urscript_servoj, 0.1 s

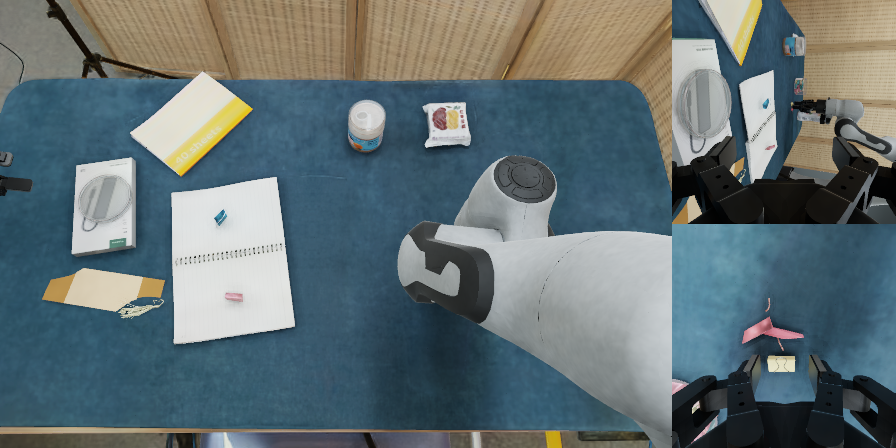R joints 20 20 -14 -138 10 157 117, 493 -213 29, 0 -2 -100, -27 96 -2, 44. L joints 39 65 16 -55 -64 58 2, 551 536 158, 7 -96 -26, 2 -26 97, 85. Camera 234 -14 824, 37 3 -93, 7 -100 -1
servoj([0.3554, 0.3567, -0.2471, -2.4069, 0.1783, 2.7474, 2.0424]) # right
rq_move(124) # right
servoj([0.6811, 1.1385, 0.2807, -0.9538, -1.1197, 1.0148, 0.0425]) # left
rq_move(0) # left

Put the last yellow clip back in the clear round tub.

servoj([0.3269, 0.3838, -0.2219, -2.3842, 0.2098, 2.7511, 2.0127]) # right
rq_move(123) # right
rq_move(1) # left
